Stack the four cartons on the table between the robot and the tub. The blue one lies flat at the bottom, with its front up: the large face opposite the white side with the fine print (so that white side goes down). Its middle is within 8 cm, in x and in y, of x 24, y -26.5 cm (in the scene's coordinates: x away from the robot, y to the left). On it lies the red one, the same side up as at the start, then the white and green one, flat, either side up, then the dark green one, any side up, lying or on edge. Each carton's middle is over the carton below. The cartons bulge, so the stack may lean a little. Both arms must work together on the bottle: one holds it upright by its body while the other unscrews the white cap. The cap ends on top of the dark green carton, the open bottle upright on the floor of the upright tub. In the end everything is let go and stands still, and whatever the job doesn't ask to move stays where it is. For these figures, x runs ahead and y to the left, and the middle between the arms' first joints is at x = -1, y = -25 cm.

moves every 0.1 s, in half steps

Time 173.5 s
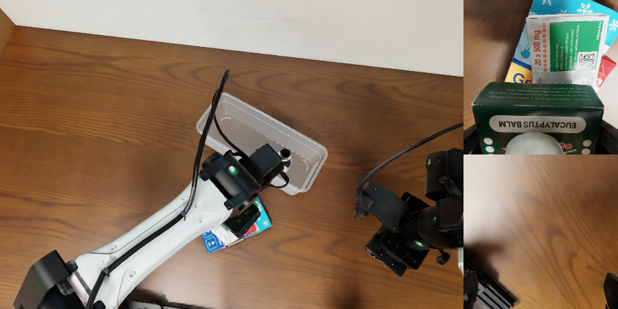C571 R571645261501600497568501573083 L495663272498600499571501429061

L502496502
L502496502
hold
hold
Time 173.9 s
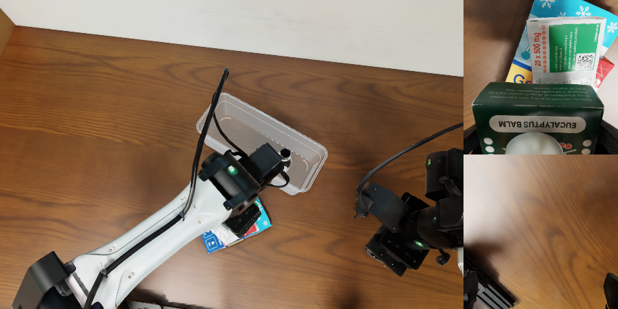C571 R571645261501600497568501573083 L496662272499600500571501429061

hold
hold
L505512495500496500500
L511522490500494500500
L514534484498490500500
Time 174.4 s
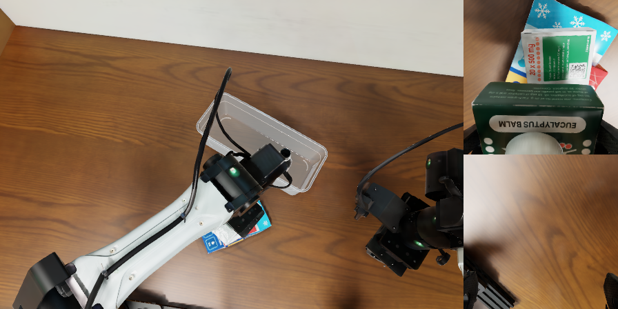C571 R571645261501600497568501573083 L497662273501600502570501429061

L507544477495488505500
L495544477493488507500
L487540480491490509500
L484534484492492511500
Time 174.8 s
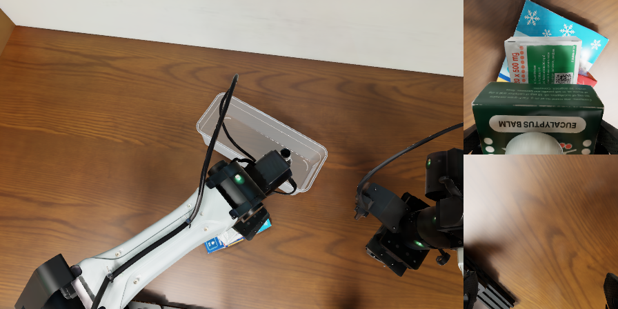C571 R571645261501600497568501573083 L500664271503600503572500431061

L484532486493494509500
L484532486493494509500
L482532486494496511500
L486524488493496509514
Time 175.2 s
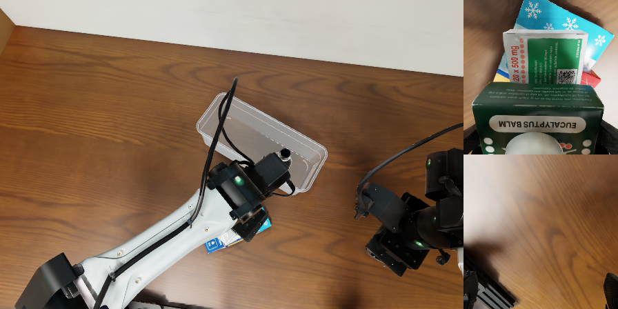C571 R571645261501600497568501573083 L500666270502600502573500432064

L491518493495498507500
L491516495495498507496
L493514497497500505490
L496508499498500502494
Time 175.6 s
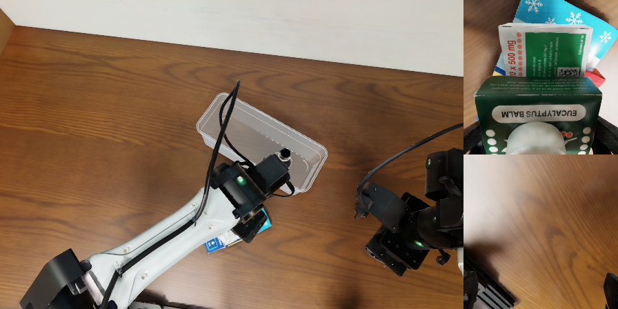C571 R571645261501600497568501573083 L499668270500600500574500433064

L498502498
hold
hold
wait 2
L500500502500500500527
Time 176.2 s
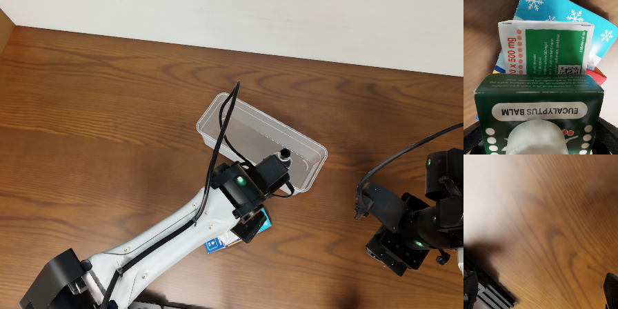C571 R571645261501600497568501573083 L499668270500600500574500433070

L500500500500500500527
L500500502500500500512
hold
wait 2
L507472505
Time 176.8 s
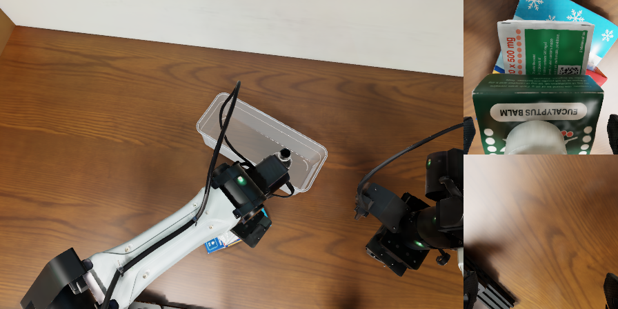C571 R571645261501600498568501573083 L498668269498600499574500433089

L512448510
L519412518503500495500
L521392519507500493500
L502420516507494491500
